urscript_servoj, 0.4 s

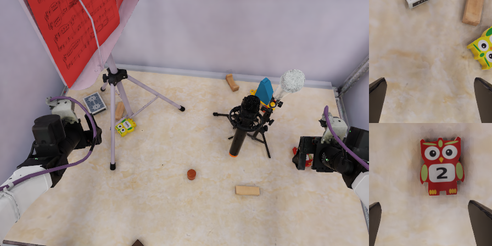R joints -14 94 59 -18 -15 -15, 391 -369 77, 61 12 -78, 12 -99 -6, 86. L joints 10 82 41 8 2 -6, 391 366 103, 83 11 -55, 20 -97 11, 86. Camera 69 0 797, 49 5 -87, 11 -99 0
servoj([-0.2527, 1.6445, 1.0320, -0.3150, -0.2682, -0.2648]) # right
rq_move(0) # right
servoj([0.1767, 1.4343, 0.7101, 0.1467, 0.0391, -0.1054]) # left
rq_move(0) # left

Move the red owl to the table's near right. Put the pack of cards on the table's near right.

servoj([-0.2582, 1.6916, 1.1041, -0.3289, -0.2466, -0.3177]) # right
servoj([0.1420, 1.7144, 0.8631, 0.4159, -0.1292, -0.1047]) # left
